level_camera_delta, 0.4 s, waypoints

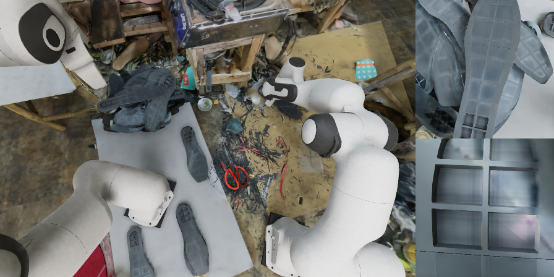R 385 903 554, 0 100 0, 62 0 79, 78. L -358 477 380, 0 100 0, 56 0 -83, 77. Camera 922, 0 95 32, 100 0 0

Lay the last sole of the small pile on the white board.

R500499501500500500484 L500500500500500500501
